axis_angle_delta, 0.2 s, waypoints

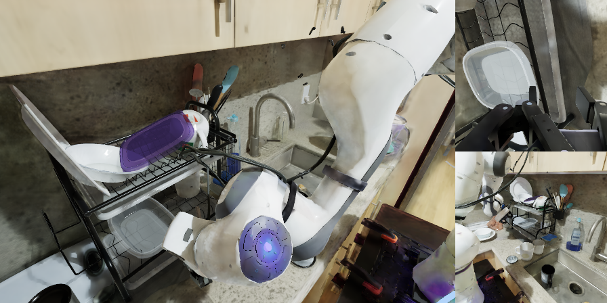R 519 420 158, 67 -9 -74, -69 30 -66, 47. Camera 221 597 638, 57 -64 -52, -75 -66 -1

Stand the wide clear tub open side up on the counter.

position: 2.8 2.4 -2.1; rotation: -0.75 0.42 0.51 6.8; gripper: 5.2
